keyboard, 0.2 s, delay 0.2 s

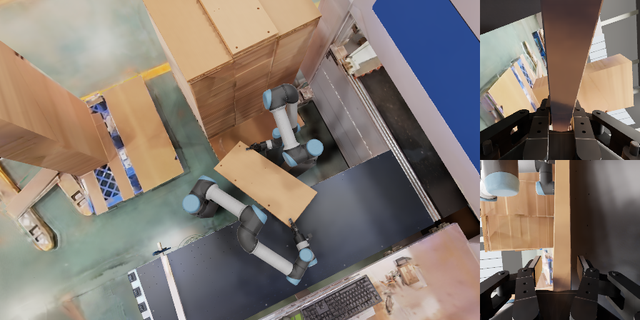R 347 1874 -43, -37 32 87, 14 95 -29, 44. L 66 2097 520, -97 7 -22, -13 -95 29, 18. Camera 1941, 0 98 20, 100 0 0

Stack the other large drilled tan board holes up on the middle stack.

R> d1 f1 w2 L> x18
